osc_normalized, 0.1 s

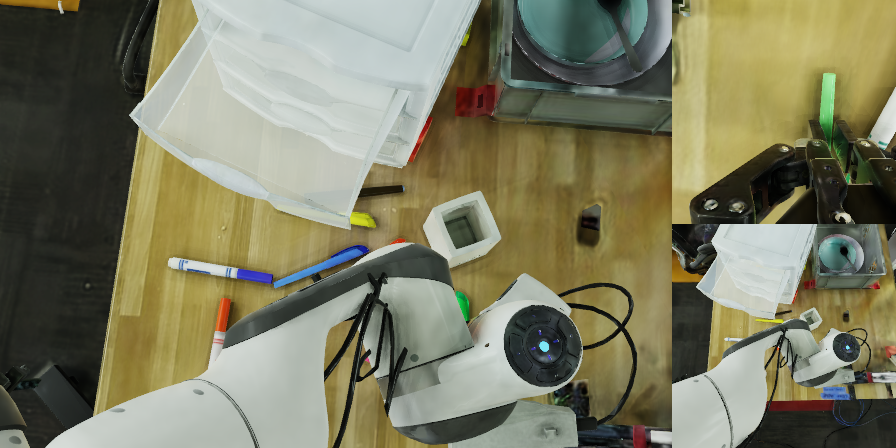R 668 -284 13, 0 0 -100, -76 65 0, 10. Camera 513 -197 955, 17 17 -97, 71 -70 0

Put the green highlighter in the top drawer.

[0.004, -0.003, 0.020, -0.005, -0.003, -0.001, 1.00]
